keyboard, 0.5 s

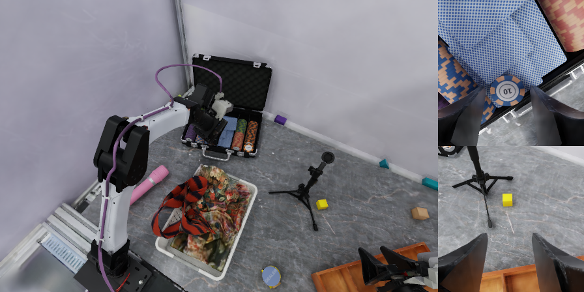R 368 608 111, -7 19 98, 100 1 7, 50. L -30 733 535, 43 85 30, 67 -7 -74, 50. Camera 786, 0 83 56, 100 0 0

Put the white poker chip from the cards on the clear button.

R> x1 L> x1
